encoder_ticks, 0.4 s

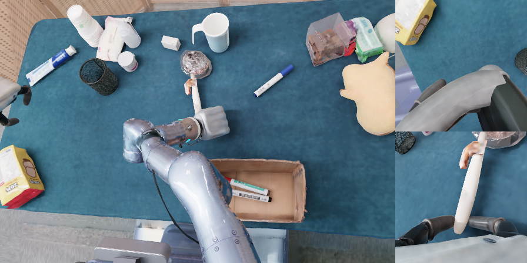R joints 100 -126 48 -29 47 80 -34, 436 -9 25, 40 60 -69, 49 -78 -39, 17, tips -11 101 110, -31 118 141, -34 76 91, -46 75 79, -60 76 58. L joints -60 -26 22 -118 62 42 16, 363 405 239, -9 3 -100, 97 -24 -10, 39, tips 3 93 118, 20 133 139, 25 79 87, 42 76 78, 55 79 64. Camera 161 -191 859, 27 21 -94, 11 -98 -18
3189,616,2591,1718,2580,2961,1664,17,-11,101,110,-31,118,141,-34,76,91,-46,75,79,-60,76,58,1360,1758,2297,705,2750,2528,2227,39,3,93,118,20,133,139,25,79,87,42,76,78,55,79,64

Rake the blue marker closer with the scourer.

3195,595,2585,1750,2575,2940,1671,0,-11,100,111,-31,118,141,-34,76,91,-46,75,79,-60,76,58,1360,1758,2297,705,2750,2528,2227,44,2,94,117,20,133,139,25,79,87,42,76,78,55,79,64
